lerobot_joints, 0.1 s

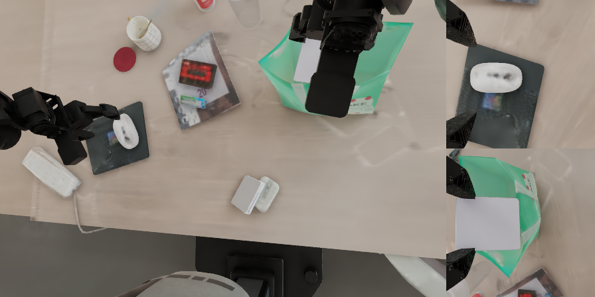R joints -127 -45 124 -81 -1 -47 64, 528 -242 336, 21 6 -98, 20 97 10, 69. L joints -83 69 -97 -90 -18 -33 -68, 425 362 114, 0 0 -100, -50 87 0, 92. Camera 297 -200 851, 8 26 -96, 2 -96 -26
{"right_j1.pos": -127.4, "right_j2.pos": -45.4, "right_j3.pos": 124.4, "right_j4.pos": -80.6, "right_j5.pos": -1.5, "right_j6.pos": -46.9, "right_j7.pos": 64.2, "right_grip.pos": 74, "left_j1.pos": -83.2, "left_j2.pos": 68.7, "left_j3.pos": -97.1, "left_j4.pos": -90.4, "left_j5.pos": -17.8, "left_j6.pos": -33.3, "left_j7.pos": -68.3, "left_grip.pos": 100}

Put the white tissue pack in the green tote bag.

{"right_j1.pos": -128.9, "right_j2.pos": -41.5, "right_j3.pos": 127.9, "right_j4.pos": -75.3, "right_j5.pos": 1.7, "right_j6.pos": -49.1, "right_j7.pos": 64.3, "right_grip.pos": 30, "left_j1.pos": -83.2, "left_j2.pos": 68.7, "left_j3.pos": -97.1, "left_j4.pos": -90.4, "left_j5.pos": -17.8, "left_j6.pos": -33.3, "left_j7.pos": -68.3, "left_grip.pos": 100}
